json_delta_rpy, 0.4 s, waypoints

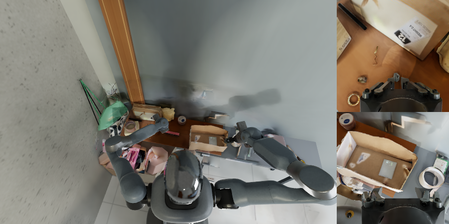R 383 -355 229, 34 8 -94, 23 -97 0, 72. L 595 170 11, 38 20 -91, 49 -87 1, 15. Camera -138 37 1373, 55 2 -83, 1 -100 -2

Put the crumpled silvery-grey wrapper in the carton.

{"right": {"position": {"x": -0.4, "y": -0.1, "z": -0.6}, "rotation": {"roll": 0.1, "pitch": 0.1, "yaw": -0.1}}, "left": {"position": {"x": -2.4, "y": 2.3, "z": 3.4}, "rotation": {"roll": 0.6, "pitch": 0.4, "yaw": 0.6}, "grip": 0.08}}
